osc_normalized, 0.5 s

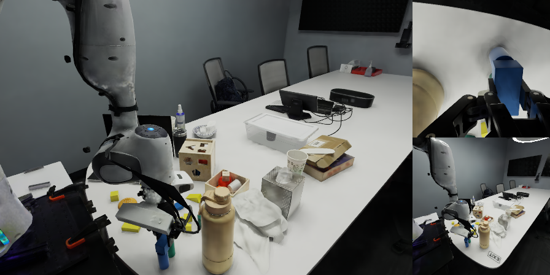R 334 -189 84, 0 0 -100, -50 86 0, 30. Camera 118 -644 648, 57 69 -44, 77 -64 -1

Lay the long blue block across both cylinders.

[-0.001, 0.001, 0.029, 0.000, -0.001, -0.013, -0.24]
